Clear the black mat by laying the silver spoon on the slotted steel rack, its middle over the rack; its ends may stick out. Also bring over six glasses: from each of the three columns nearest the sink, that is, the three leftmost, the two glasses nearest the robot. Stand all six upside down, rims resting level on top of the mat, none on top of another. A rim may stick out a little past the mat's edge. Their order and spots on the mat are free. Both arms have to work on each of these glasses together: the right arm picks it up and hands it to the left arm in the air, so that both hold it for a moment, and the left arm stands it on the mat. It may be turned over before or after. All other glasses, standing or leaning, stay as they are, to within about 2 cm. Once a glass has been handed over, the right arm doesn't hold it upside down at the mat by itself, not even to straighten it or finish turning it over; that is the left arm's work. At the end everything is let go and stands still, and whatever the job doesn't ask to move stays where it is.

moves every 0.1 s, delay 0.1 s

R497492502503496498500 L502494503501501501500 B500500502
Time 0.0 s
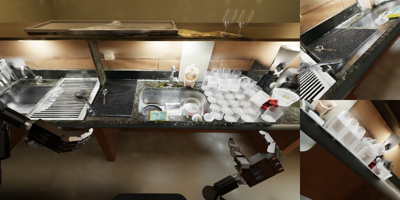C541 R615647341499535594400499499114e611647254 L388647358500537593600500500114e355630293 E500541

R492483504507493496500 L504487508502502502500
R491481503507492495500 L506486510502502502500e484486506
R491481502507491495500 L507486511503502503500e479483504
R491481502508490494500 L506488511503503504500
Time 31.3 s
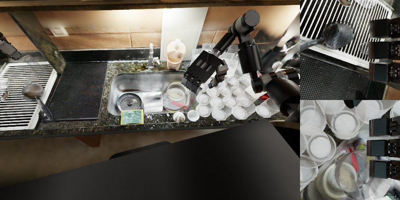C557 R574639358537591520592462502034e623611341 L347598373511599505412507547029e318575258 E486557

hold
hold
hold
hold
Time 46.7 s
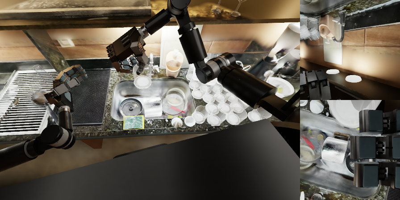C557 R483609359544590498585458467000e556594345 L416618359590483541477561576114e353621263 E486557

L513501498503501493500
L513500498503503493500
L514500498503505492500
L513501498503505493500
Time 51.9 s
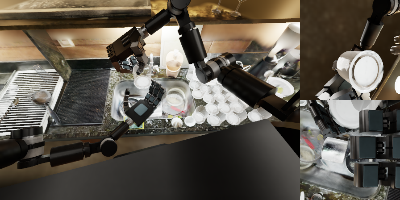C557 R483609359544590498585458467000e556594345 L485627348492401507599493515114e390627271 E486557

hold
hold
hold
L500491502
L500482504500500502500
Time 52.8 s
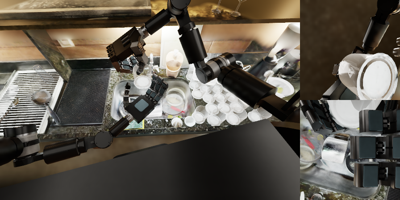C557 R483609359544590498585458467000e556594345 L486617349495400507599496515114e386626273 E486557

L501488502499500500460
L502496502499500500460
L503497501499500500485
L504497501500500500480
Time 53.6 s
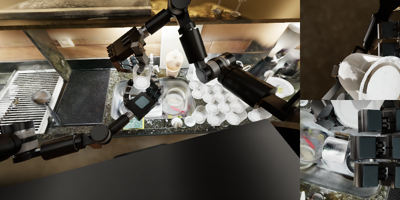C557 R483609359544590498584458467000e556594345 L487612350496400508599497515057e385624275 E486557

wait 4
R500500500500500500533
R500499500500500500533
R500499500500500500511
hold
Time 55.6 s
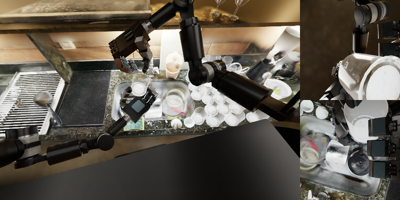C557 R490604356544590498584458467033e549592337 L486626348511401493598510520057e388628271 E486557

R511499499 L489501500507497509500
R513499498 L488501500508496511500
R511499498 L489501501506496508500
R511500498501499500500 L489501500506496508500
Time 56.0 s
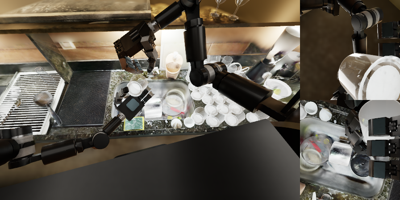C557 R495604356544590498584458467033e551594338 L481626348526405483594521526056e383628271 E486557

R513501498 L487501500508496510500
R511501498 L488501500506497509500
R511502498 L489501500506497509500
R513503498 L488502500507496510500
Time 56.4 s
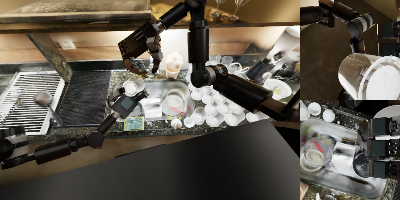C557 R500604355544590499585458467033e553596338 L477627347540412474589531534056e378627270 E486557

R511503499 L489502500506496509500
R510504498 L489501501505497509500
R512505498500499501500 L488501500506496511500
R510505498 L488501501505496509500
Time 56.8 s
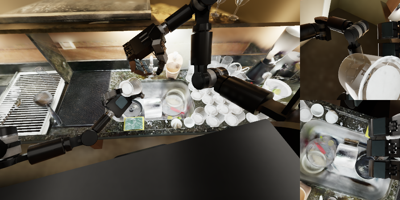C557 R505606354544590499585458467033e554599337 L473628347555423468581541542056e372626270 E486557

R510506498 L488501501505497509500
R511507498 L488503500506496512500
R509506499 L488502500505496509500
R509507499501500500500 L488502501504497509500
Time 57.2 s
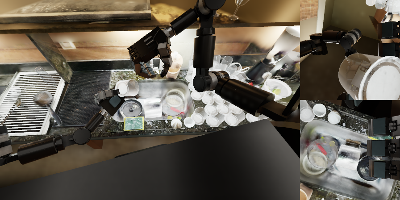C557 R509608353543590499585459468033e557602336 L468629347569436465571549551056e365624270 E486557

R510508498 L488502500505496512500
R509507498 L489501500504496509500
R509507498 L489501500504497509500
R510508498 L488502500505496512500
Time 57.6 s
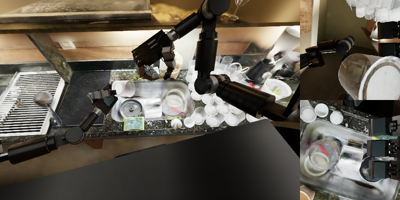C557 R513612352543590500585459467033e559605335 L464630347580451465560555558056e359621269 E486557

R508508499 L488502501504496510500
R508508499500499500500 L488502501504497509500
R510508498e512510500 L488503500504496512500
R509507498e512510501 L490502500504496510500
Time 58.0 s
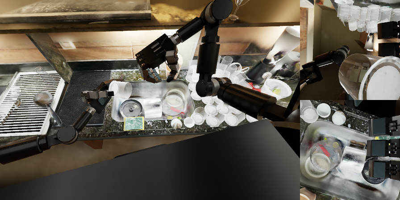C557 R517615351543590500586459468033e561609334 L459631347589469466546560565056e354618269 E486557

R509508499 L489502500503496509500
R509508499501500501500 L488503499504496512500
R508507498 L489502501503497510500
R509507498 L489502501503497510500
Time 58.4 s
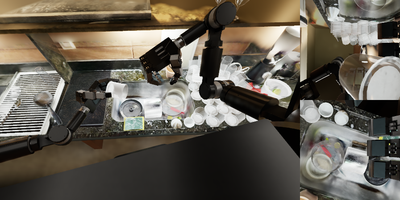C557 R521618351543590501586460468033e565612334 L455632347594487470532563571056e348615269 E486557

R510509499 L487503500503496512500
R509508499 L488502500502496510500
R509507498e513508501 L488503500502496510500
R509508498500499500500e515509501 L487504499503496512500
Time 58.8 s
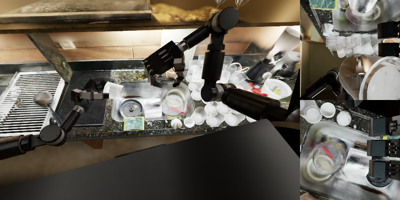C557 R525622350543591501586460468033e568615332 L450634347597505475517563575056e344611269 E486557

R509508499 L488503500502497510500
R509507499 L489503500502497511500
R509508498 L487504499502496513500
R508507499 L489503500502496510500
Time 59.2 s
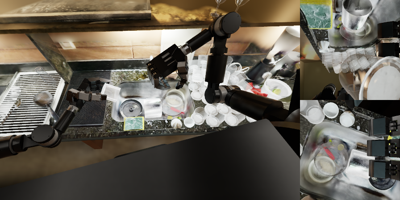C557 R528625349543591502586460469033e573618332 L445636346595524480501562578056e340607269 E486557

R509508499501500500500 L489503500502497510500
R510509498 L488504499501496512500
R509507498e514507499 L489503500501496510500
R509507499e515507500 L489503500501497510500
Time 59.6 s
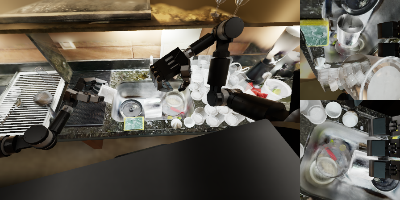C557 R532629348542591503586461469034e576621330 L440638346590541486485559580056e338605269 E486557

R510508499500499500500 L487504500501496513500
R508507498 L489502500501497511500
R508507498 L490503499501497510500
R510509499 L488504499501496512500
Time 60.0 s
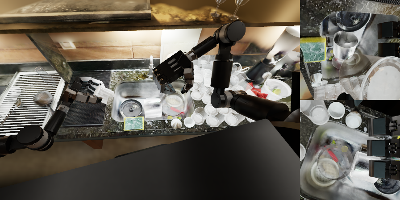C557 R536632348542591503587461469034e581623329 L435640346582557491471553580056e337602269 E486557

R509508499 L490503500500497510500
R509507498501500500500e514506497 L490503500500497511500
R510508498e515507496 L488504499500496513500
R509508499 L490503499500496510500
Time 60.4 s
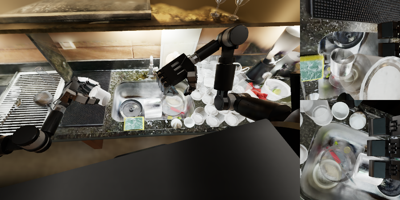C557 R540635347543590504587461470034e586626327 L429642346569572496457546578056e336601270 E486557

R508508498 L490504500499497510500
R510508498500499501500 L489505500499497512500
R509507499 L491504500500497511500
R509507499 L492504499499496511500
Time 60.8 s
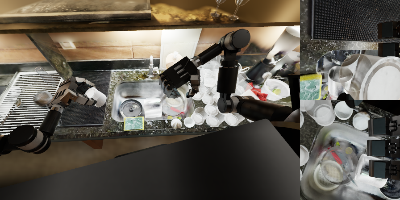C557 R544639346542591505587462470034e590628325 L424644346555584499446537575056e337601271 E486557

R510508498 L490506499499496512500
R508507498 L492505500499497510500
R508508498 L492506500499497511500e508498513
R510509498e515505496 L491508500498497512500e511498515
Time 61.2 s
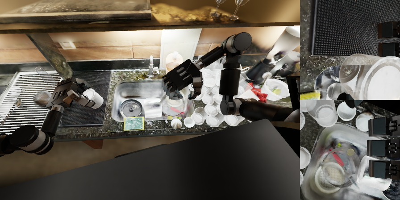C557 R547642345541591505587462470034e593629322 L420647345539592500436527572056e340602274 E486557

R509507499e514504497 L494506500498497510500
R509507499 L494508500499497508500
R509508498501500500500 L494510499499498508500
R510508499 L493510499499498508500
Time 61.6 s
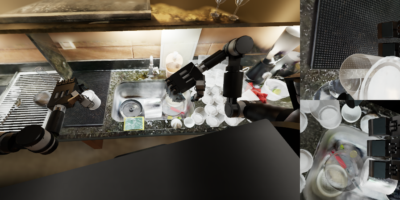C557 R551646344542591505587461470034e598631320 L417650345524597499430518569056e344602278 E486557

R509507499 L494510500499498507500
R509507498 L495511500499499504500
R510508498 L496512500e500499502
R510508499 L495513500e499499501
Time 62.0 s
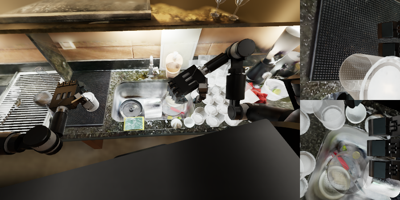C557 R555649344542591506587462470034e601632318 L414655345516599498427514567056e347604279 E486557

R509507499 L496512499
R508507498 L497512499
R509508498 L498513499
R510508498 L498513500
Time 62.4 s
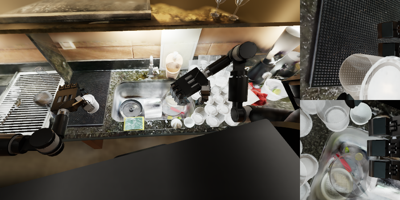C557 R559652343542591506587462470034e604633315 L412660345516599498427513567056e346604278 E486557

R509507498 L499512500
R505504499 L500507500
R505503500 L500506500
R506505500 L500509500
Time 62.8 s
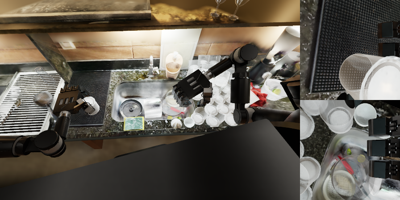C557 R562655342542591506587462470034e607634313 L412665345516599498427513567056e347606277 E486557

R506505499 L500509500
R506505499 L500508499
R506504499 L500507500
R505504499 L500507500
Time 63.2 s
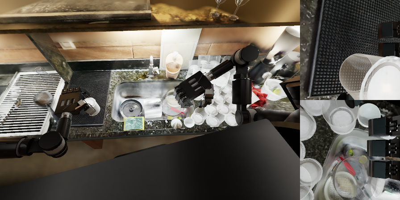C557 R564657342542591506587462470034e609634312 L412668345516599498427513567056e348607277 E486557

R504503499 L501505500
R504502499 L501504500
R504502500 L500505500
R503503500 L500505500
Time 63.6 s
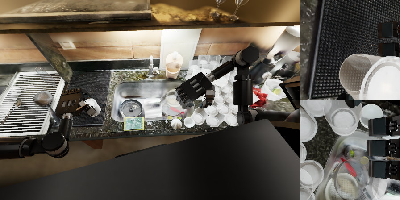C557 R566658342542591506587462470034e610634311 L412671345516599498427513567056e348608276 E486557

R503503500 L501504500
R503502500 L501503500
R503501500 L500503500
R503501499 L500503500
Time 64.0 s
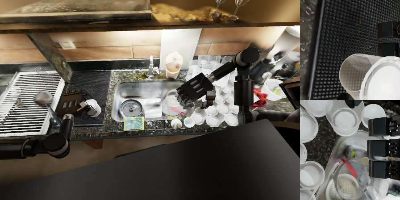C557 R567659342542591506587462470034e611634310 L412672345516599498427513567056e349609276 E486557

R502502499 L500503500
R502502500 L501502500
R502501500e506500501 L501502500
R502501500 L500502500
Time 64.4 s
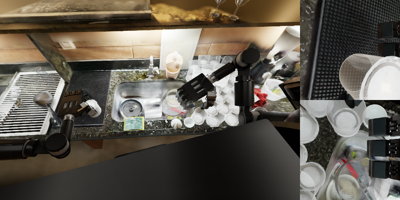C557 R568660341542591506587462470034e612634310 L412674345516599498427513567056e349610276 E486557

R502501500 L500502499
R502501500 L500502500
R502501500 L500502500
R502501500 L500502500
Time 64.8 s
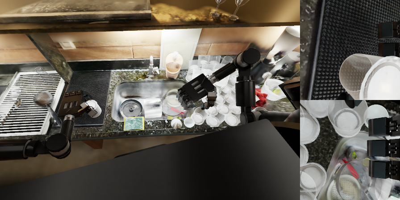C557 R568661341542591506587462470034e613634309 L412674345516599498427513567056e350610276 E486557

R502501500 L500502500
R502501500 L501502500
R502501500 L501502500
hold
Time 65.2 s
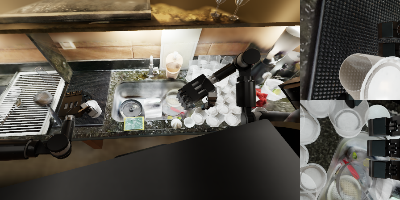C557 R569661341542591506587462470034e614634309 L412675345516599499427513567056e350610276 E486557

hold
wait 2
R498505502500502500500
R494510503500505500500
R495512502500505500500
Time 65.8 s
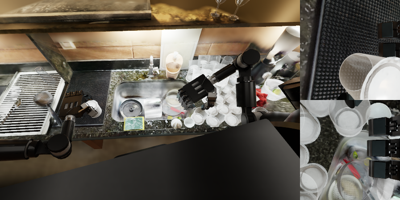C557 R569663342542591505587462468034e614634308 L412675345516599499427513567056e350610275 E486557

R497512502500503500500
R498512502
R499512500
R500512499
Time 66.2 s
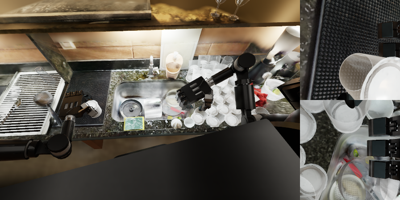C557 R568668343542591504585462464034e614635306 L412675345516599499427513567056e350610275 E486557

R500513500
R500513500
R500513500
R500513500
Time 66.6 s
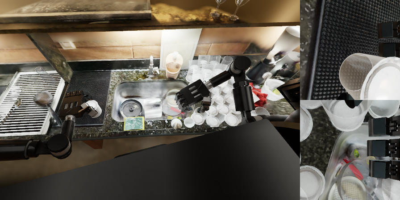C557 R568674343542591504585462464034e614636304 L412675345516599499427513567056e350610275 E486557

R500513500
R500513499
R500513499
R500512500
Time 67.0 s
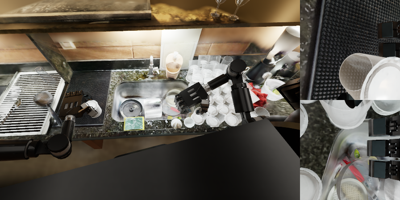C557 R568680343542591504585462464034e614636303 L412675345516599499427513567056e350610275 E486557

R500512500
R500507500e505499498
Re505499499
R502500501500501500468
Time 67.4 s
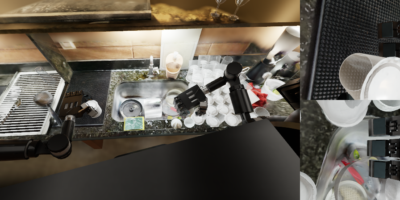C557 R567684342542591504586462465034e615636302 L412675345516599499427513567056e350610275 E486557

R502500502500501500468
R502500503
R502499503
R502499502
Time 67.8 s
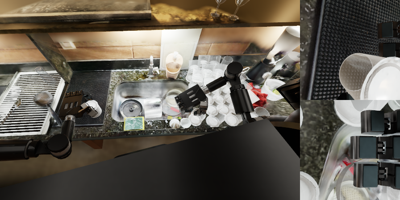C557 R568684343542591503585462464000e615636303 L412675345516599499427513567056e350610275 E486557

hold
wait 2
R500495500
R500490501
R500483503
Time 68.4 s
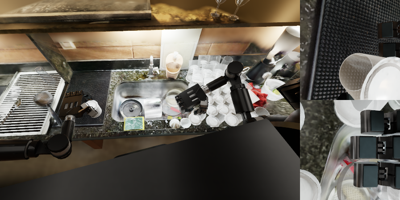C557 R568683344542591503585462464000e615636303 L412675345516599499427513567056e350610275 E486557

R500478504
R494470505
R489464506
R478467506
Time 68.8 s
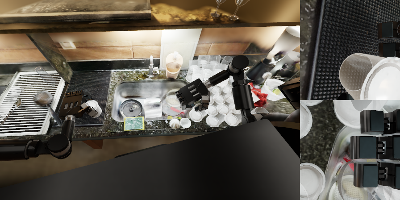C557 R566672345542591503585461464000e613635307 L412675345516599499427513567056e350610275 E486557

R468471506
R463473506499500500500
R463475506e478494520
R463476506e479492519
